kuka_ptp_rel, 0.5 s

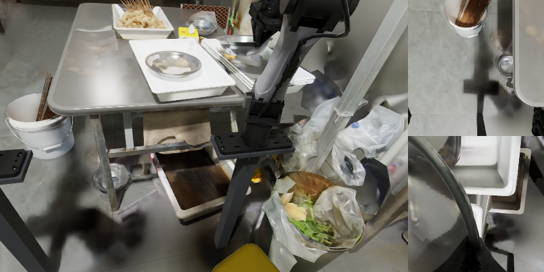R joints -19 68 68 -76 -4 63, 215 -369 198, 25 -1 -97, -96 -14 -25, 6. L joints 13 78 98 -83 6 11, 279 357 313, 46 0 -89, 0 -100 0, 94. Camera -414 -17 427, 72 -27 -64, -25 -96 12

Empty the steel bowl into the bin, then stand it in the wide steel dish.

R: PTP_REL {A1 14.16, A2 3.12, A3 -1.89, A4 9.71, A5 3.58, A6 13.06}
R: GRIP(0.0)
